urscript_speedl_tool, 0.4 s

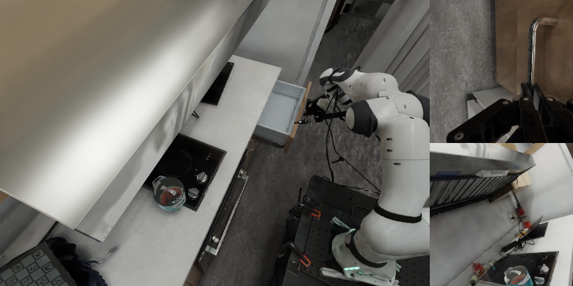R 525 984 873, -44 89 9, -82 -44 38, 9. Camera 1065, 0 83 56, 100 0 0

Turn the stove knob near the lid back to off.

speedl(in_tool([-0.001, 0.006, 0.001, 0.01, 0.01, 0.00]), a=5)
rq_move(171)
